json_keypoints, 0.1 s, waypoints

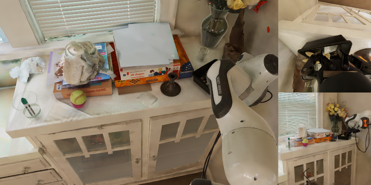R 662 -593 34, 53 -10 -84, 14 99 -3, 69. Camera 236 -7 757, 57 -26 -78, -42 -91 0
{"arm": {"points": [598.2, -581.0, 134.8, 656.1, -636.9, 35.4, 668.2, -549.2, 32.6]}}

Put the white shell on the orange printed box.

{"arm": {"points": [594.0, -578.5, 163.4, 651.4, -634.8, 63.9, 663.5, -546.7, 60.8]}}
